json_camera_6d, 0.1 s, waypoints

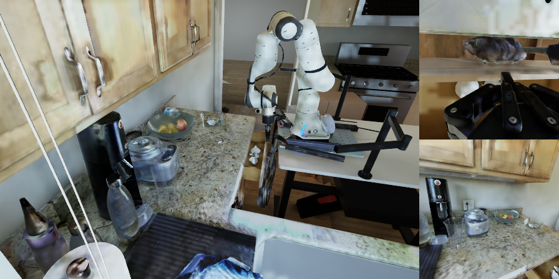R 372 4 1500, 4 95 30, -20 30 -93, 0. Camera 751, 0 -86 -52
{"arm": {"position": [0.372, 0.004, 1.500], "rotation": [0.978, 0.019, -0.208, -0.204, 0.301, -0.931], "gripper": 0.000}}

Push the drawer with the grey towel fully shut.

{"arm": {"position": [0.395, 0.040, 1.496], "rotation": [0.968, -0.044, -0.249, -0.228, 0.274, -0.934], "gripper": 0.000}}
